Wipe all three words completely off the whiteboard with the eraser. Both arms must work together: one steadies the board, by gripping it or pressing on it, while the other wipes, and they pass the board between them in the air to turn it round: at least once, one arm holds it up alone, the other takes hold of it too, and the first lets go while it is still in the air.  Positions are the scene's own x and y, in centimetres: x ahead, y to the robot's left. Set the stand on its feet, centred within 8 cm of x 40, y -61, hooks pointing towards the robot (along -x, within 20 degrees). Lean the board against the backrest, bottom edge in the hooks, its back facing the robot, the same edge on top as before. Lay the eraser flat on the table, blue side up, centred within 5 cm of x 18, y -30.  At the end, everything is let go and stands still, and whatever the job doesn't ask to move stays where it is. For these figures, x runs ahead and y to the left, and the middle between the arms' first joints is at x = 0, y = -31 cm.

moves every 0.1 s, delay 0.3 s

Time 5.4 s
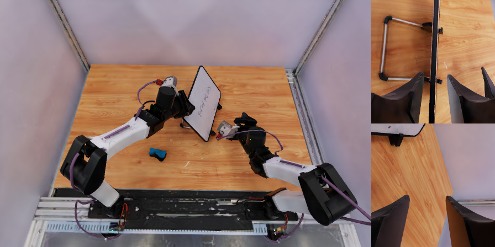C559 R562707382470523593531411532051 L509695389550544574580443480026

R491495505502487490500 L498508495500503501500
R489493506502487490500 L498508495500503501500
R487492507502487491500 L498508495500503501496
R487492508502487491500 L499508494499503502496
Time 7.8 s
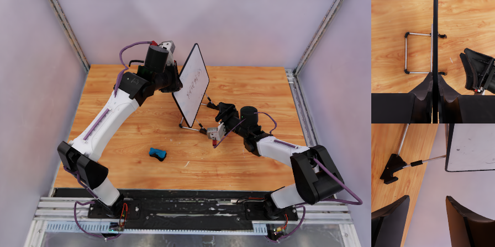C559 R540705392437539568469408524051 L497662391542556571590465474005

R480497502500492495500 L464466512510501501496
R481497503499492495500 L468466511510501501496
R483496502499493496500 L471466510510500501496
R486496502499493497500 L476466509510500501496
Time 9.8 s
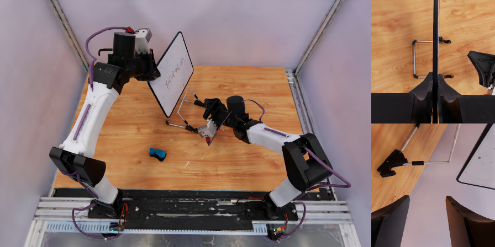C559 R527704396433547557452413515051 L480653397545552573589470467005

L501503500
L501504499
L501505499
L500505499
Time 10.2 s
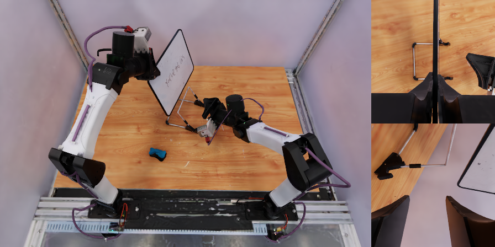C559 R526703396432547556452413515051 L480652397545551574589470466005

L500504499
L500504499
hold
hold
hold
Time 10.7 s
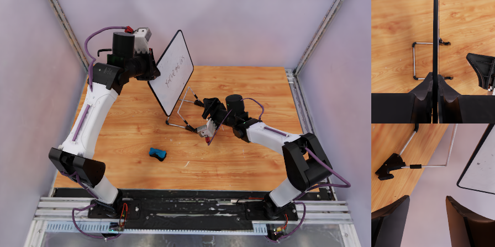C559 R526703396432547555452413515051 L480653397545551573589470466005

hold
hold
R486498504 L488496503
R471498507500501501500 L476493507
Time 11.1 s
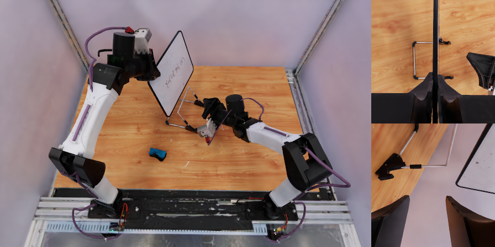C559 R526703396432548555452413515051 L480653397545552573589470466005

R472498506 L477493507
R470499507500504501500 L473490508
R472497511500506501500 L476489507500504500496
R478495513500507501500 L484492505499506500496
R477500515500506501500 L478497509498505501496
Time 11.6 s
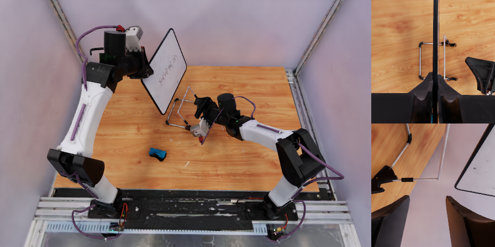C559 R516704396430548553451414513051 L471652400541551576591470471005

R480506518500506501500 L476501511496506502496
R479512523499506501500 L484505508495506501496
R478515523500505501500 L492507505496506501496
R482512521500504501500 L503510499496506501496
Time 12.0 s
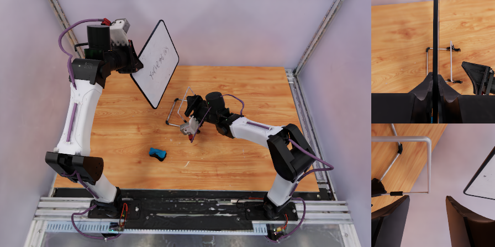C559 R507703400431547555452414514051 L463646402542548577590470470005

R484507521501504502500 L508509498496507500496
R488502518502504502500 L508508499496506500496
R490500514502504502500 L507508499496505500496
R496498508501504502485 L506507500497504500496
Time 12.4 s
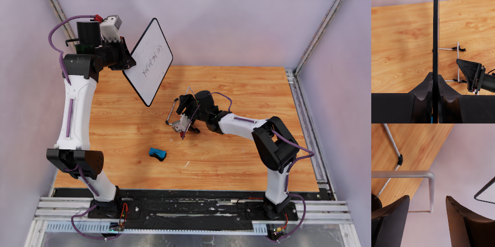C559 R500710406432549554450415516051 L459646403541549577591470470005

R501495504501503502485 L504505501498503500496
R503494503501503502460 L503502501
R503494503501503502464 L502499500
R503494503501503502474 L501497500
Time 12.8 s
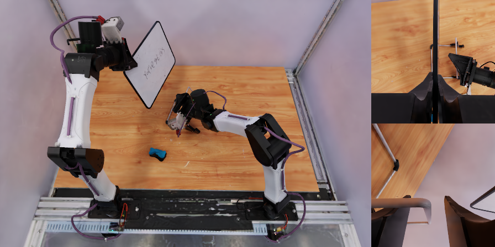C559 R497711408432549555451414515036 L460648403544551574590469468005

R505497502500503502500 L501498500
R505497502500503501500
R505497502501503501500
R505482501
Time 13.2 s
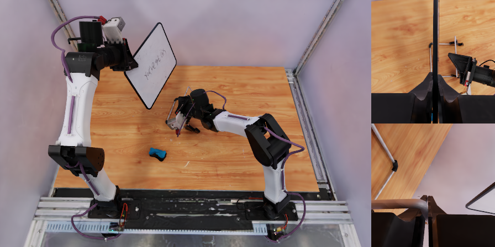C559 R496710408432548555452414515003 L460648403545551573589469467005

R506467501
R505462500
R509449499501502501498
R512438499503504502498
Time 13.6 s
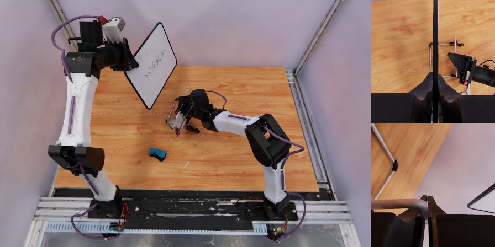C559 R497711408433548556452414517003 L461648403545551573589469467005

R524442498503509502498
R535451497503514502500
R545469495501518502500
R553486495500521501500
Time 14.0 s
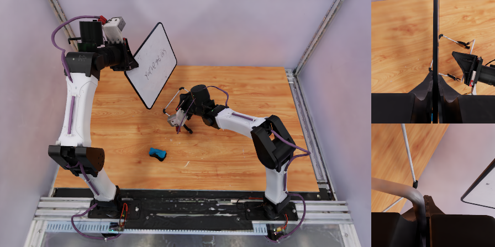C559 R499700408435549558452414518000 L461648403545551573589469467005

R551498496499520500500
R552500498499521500500
R551495498501521501500
R547490498502520502500
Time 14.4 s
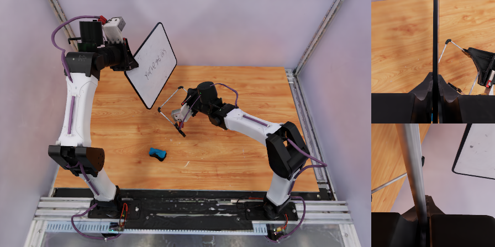C559 R511694406445548568456414525000 L461648403545551573589469467005

R549487498503521503500
R550486498504522503500
R547489498503520503500
R549490497503521502500
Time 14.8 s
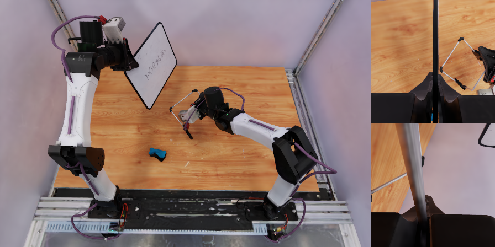C559 R523696405459550576459415534000 L461648403545551573589469467005

R551489498504521502500
R547491496503520502500
R550491496503521502500
R551492495503522502500
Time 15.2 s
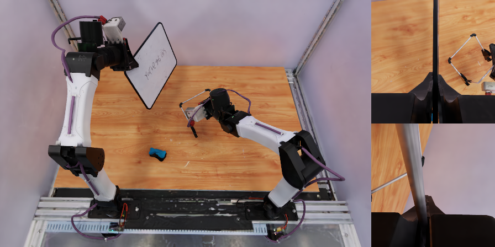C559 R535696404473550582466415540000 L461648403545551573589469467005

R547494494502520501500
R551495493502521501500
R552496493502521501500
R548497492501520501500
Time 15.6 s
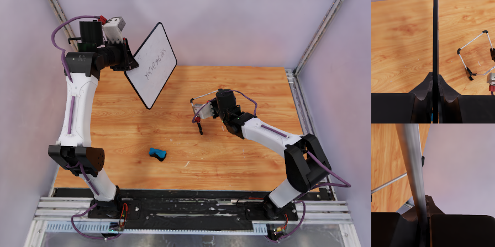C559 R548695404489548587475414545000 L461648403545551573589469467005

R551498491501521500500
R552498490501522500500
R548499490501520500500
R551499489500521500500
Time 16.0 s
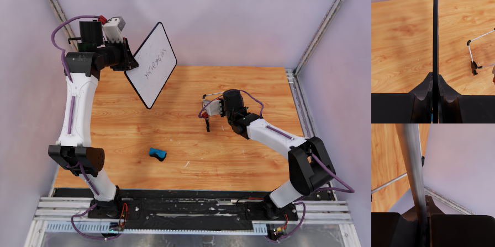C559 R560695403504548588483414548000 L461648403545551573589469467005

R551500488500521500500
R544500488500518500500
R542506489501516499500
R538512489501514499500
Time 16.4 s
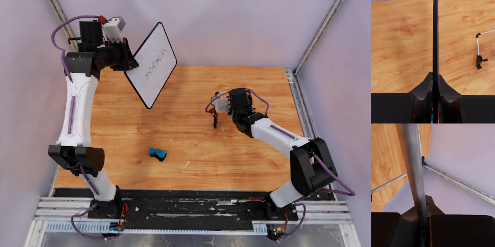C559 R573696402520548586493414550000 L461648403545551573589469467005

R529510491501511499500
R523511494502508500500
R516512497503505500500
R514517497503504500500
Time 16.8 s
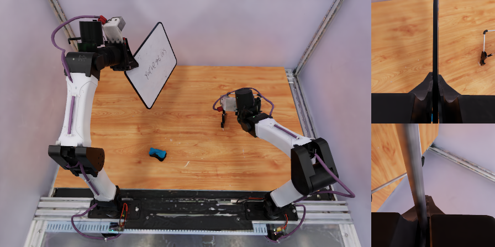C559 R584700400531549581498415552000 L461648403545551573589469467005

R512516497501503500500
R509519497
R507521497497501498500
R507524496496501498500
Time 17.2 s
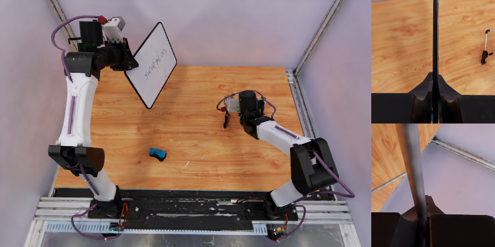C559 R586701400533546583501412548000 L461648403545551573589469467005

R506526496495500498500
R504528495494500498500
R503530494493499497500
R501532494492499497500
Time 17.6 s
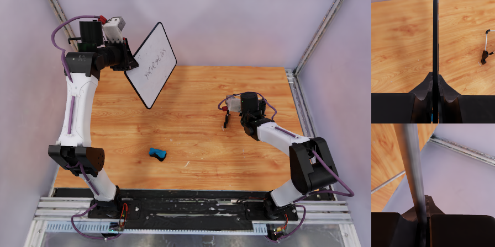C559 R588701400534543584503410544000 L461648403545551573589469467005

R501532493491499497500
R500531493490498497500
R500531492490498497500
R500530491489497497500
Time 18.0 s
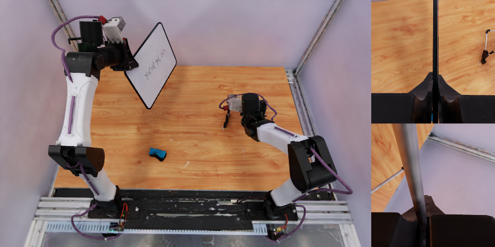C559 R590702401536540584505409541000 L461648403545551573589469467005

R499530491489497497500
R499530491488497497500
R498529491488497497500
R498529491488497497500
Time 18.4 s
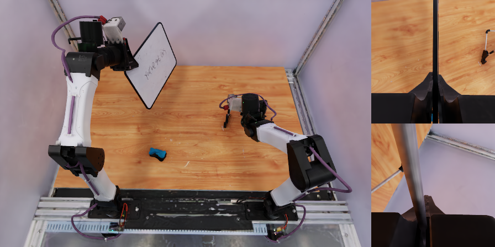C559 R590702401537539584505409540000 L461648403545551573589469467005

R497529491488497497500
R498529491488497497500
R497528491488497497500
R497528491488497497500
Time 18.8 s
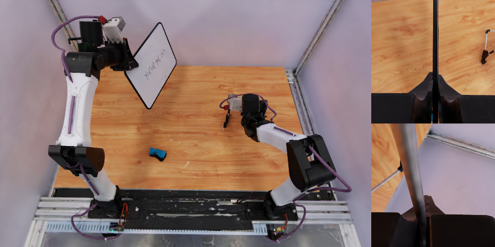C559 R590702401537539585505408540000 L461648403545551573589469467005

R497528491488496497500
R497528491487496497500
R497528491487496497500
R497528491487496497500
R496527491488496497500
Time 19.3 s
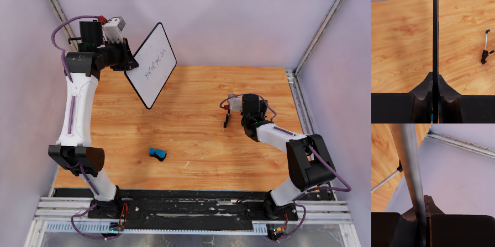C559 R591702401537538585506408539000 L461648403545551573589469467005

R496527491488496497500
R496527491488496497500
R496527491488496497500
R496527491488496497500
R496527491488496497500
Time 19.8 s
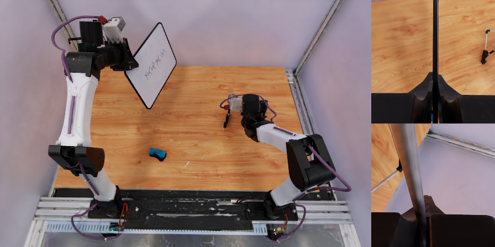C559 R591702401537538585506408539000 L461648403545551573589469467005

R496527491487496497500
R496526491487496497500
R496527491487496497500
R496527491487496497500
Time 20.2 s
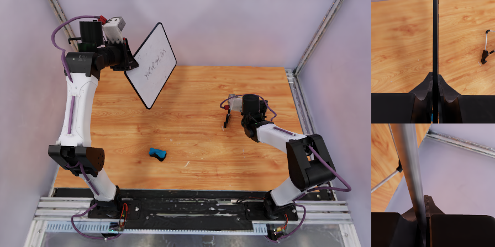C559 R591702401537538585506408539000 L461648403545551573589469467005

R500500500500500500500
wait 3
R503495497499497500500
R506488495499494501500
R513490489500487503500
R519491484500481504500
R524492482503478504500
R523490485505475504500
R513492493506478502500
R505493498506481500500
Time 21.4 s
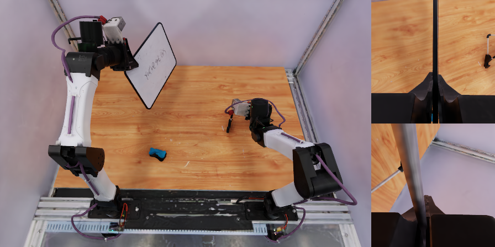C559 R597706396523544587507410543000 L461648403545551573589469467005

R496495506505486498500
R498501506503492498500
R503505509497497498500
R506509512492500499500
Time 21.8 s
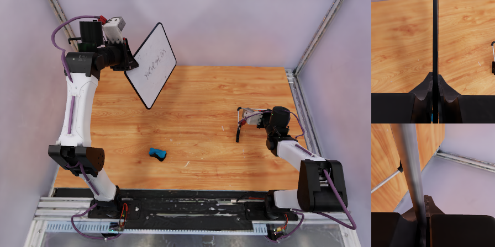C559 R600707393505543590503410543000 L461648403545551573589469467005

R507512513487501499500
R507514512484502499500
R508509507488502499500
R509507505489503498500
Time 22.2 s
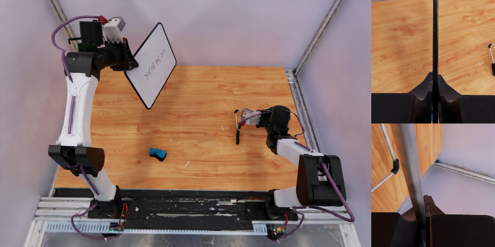C559 R599710397501546589501411546000 L461648403545551573589469467005

R509505503490503498500
R509504505490503498500
R509500504493503499500
R509498504495503499500
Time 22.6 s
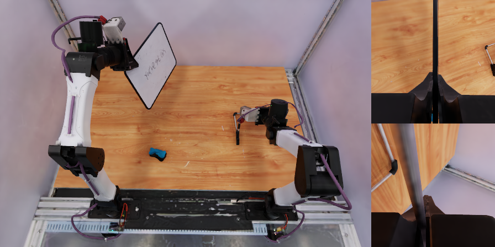C559 R598714400500557582500418557000 L461648403545551573589469467005

R509498505495504498500
R509499506494504498500
R509500507494504498500
R509497505496503499500
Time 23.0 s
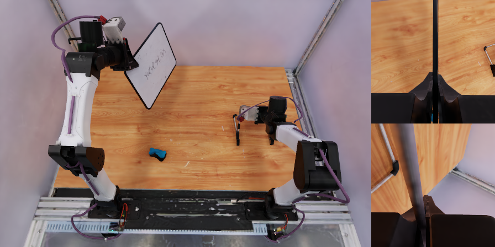C559 R598716401500563578500422563000 L461648403545551573589469467005

R509495503498503498500
R509493502500503498500
R509493502500503498500
R509493502500503498500
